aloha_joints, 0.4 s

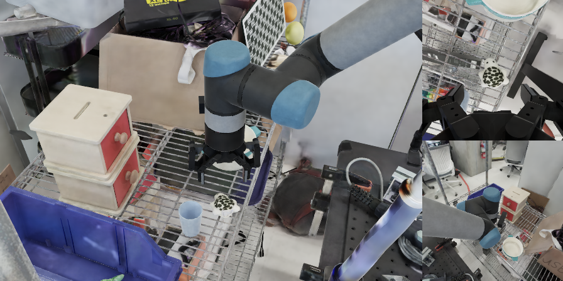R joints -194 -64 112 -138 -90 51, 561 -1 93, 0 0 -100, -91 -42 0, 80. Camera 370 570 741, 27 -69 -67, -93 -36 0
[-3.385, -1.125, 1.962, -2.406, -1.570, 0.893, 0.94]

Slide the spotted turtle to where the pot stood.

[-3.382, -1.041, 1.985, -2.511, -1.569, 0.893, 0.94]
